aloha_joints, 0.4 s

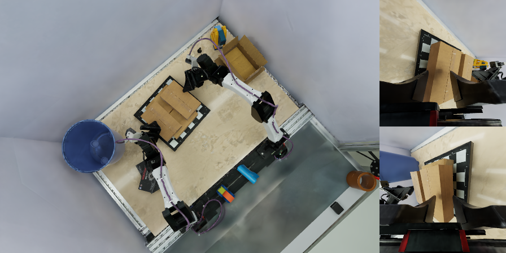R joints 7 132 115 -32 -36 30, 538 -126 135, 44 65 -62, 3 -70 -71, 49. L joints -13 107 77 -7 4 -49, 496 147 149, 75 -26 -60, 26 -73 63, 59. Camera 276 84 1353, 8 -7 -99, -66 -75 0
[-0.228, 1.860, 1.341, -0.119, 0.078, -0.863, 0.68, 0.114, 2.309, 2.004, -0.561, -0.633, 0.515, 0.57]

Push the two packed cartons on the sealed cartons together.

[-0.229, 1.866, 1.339, -0.136, 0.063, -0.860, 0.67, 0.113, 2.308, 2.011, -0.560, -0.637, 0.511, 0.56]
